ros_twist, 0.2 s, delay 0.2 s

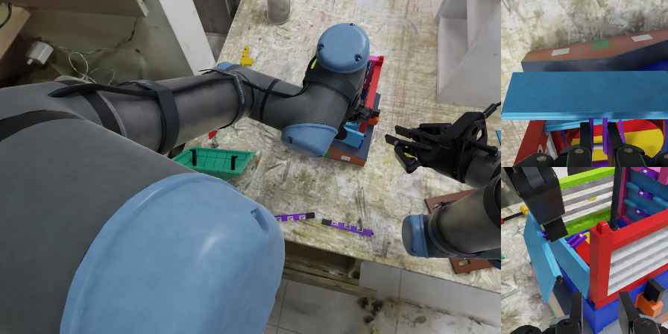R 486 -140 218, 52 71 -48, 81 -59 0, 26. L 520 -16 206, 22 -7 -97, 25 97 -1, 13. Camera 91 7 885, 36 21 -91, 23 -96 -13

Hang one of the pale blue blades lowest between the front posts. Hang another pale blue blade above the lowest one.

right_twist: {linear: {x: 0.001, y: -0.002, z: -0.003}, angular: {x: -0.01, y: -0.01, z: 0.01}}
right_gripper: {position: 0.026}
left_twist: {linear: {x: 0.017, y: -0.002, z: -0.007}, angular: {x: 0.00, y: 0.00, z: 0.00}}
left_gripper: {position: 0.000}
